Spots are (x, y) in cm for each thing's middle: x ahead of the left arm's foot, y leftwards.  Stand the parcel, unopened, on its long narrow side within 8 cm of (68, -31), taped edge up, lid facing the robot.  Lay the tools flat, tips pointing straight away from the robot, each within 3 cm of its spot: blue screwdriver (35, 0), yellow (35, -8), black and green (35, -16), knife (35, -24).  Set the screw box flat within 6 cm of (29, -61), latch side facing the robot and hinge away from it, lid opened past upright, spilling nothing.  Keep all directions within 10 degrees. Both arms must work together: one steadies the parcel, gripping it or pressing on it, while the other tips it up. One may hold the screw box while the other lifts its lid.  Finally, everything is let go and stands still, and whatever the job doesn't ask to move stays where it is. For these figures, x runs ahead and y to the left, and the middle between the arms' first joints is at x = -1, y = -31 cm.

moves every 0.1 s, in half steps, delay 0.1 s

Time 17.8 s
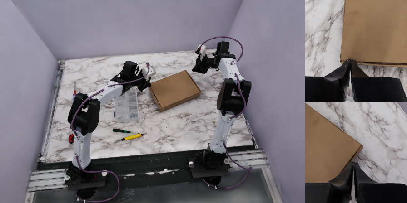C561 R557705422428555542547495588000 L494714401574554540545503411000

R501538492481488517500 L486488479496482506500
R498542480479490516500 L487486481496484506500
R494540473479490516500 L485486483496484504500
R491534481481490517500 L483486483498484504500
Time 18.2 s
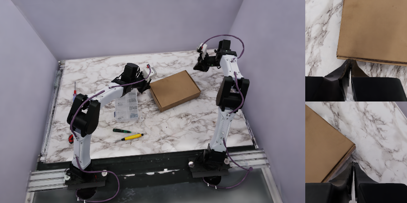C561 R560708427426554539544496590000 L493716398570557542550502413000

R493536483483492517500 L485486481498486504500
R494538479481494517500 L487482483498488504500
R492538477481494517500 L489478485500488504500
R493534481481494517500 L489480485500488504500
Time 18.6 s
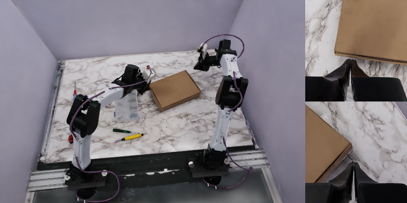C561 R561710429425554538542495591000 L493717397568559543553502415000

R491532481481492517500 L487480485500488504500
R490530477481494517500 L489480485500490502500
R488528469479494516500 L489480487500490502500
R485526465479496516500 L489480489500492502500
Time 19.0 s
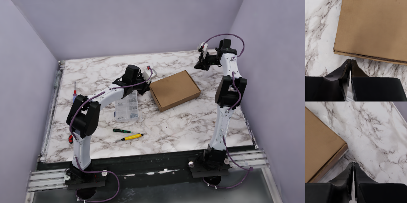C561 R562711431424554537541495591000 L492717396566561544554502416000

R485524467481496517500 L489478491500492500500
R485524467481496517500 L489478489500494500500
R484526469481496517500 L493478491
R486526469481498515500 L496484496
